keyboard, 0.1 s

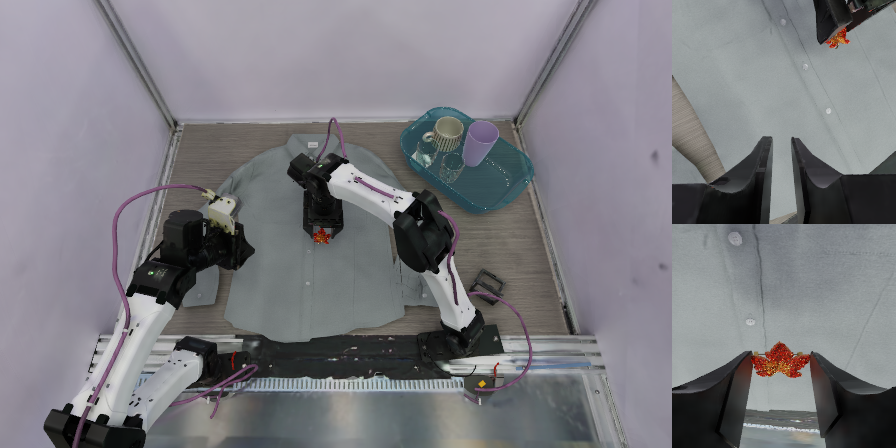R -56 901 460, -9 99 9, 100 9 2, 45. L -219 785 366, 46 61 65, 88 -19 -44, 14. Camera 980, -2 88 47, 100 2 0

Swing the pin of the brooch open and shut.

R> d2 r8 s6 j3 x25 L> d4 r4 s2 i2 e2 l1 x1
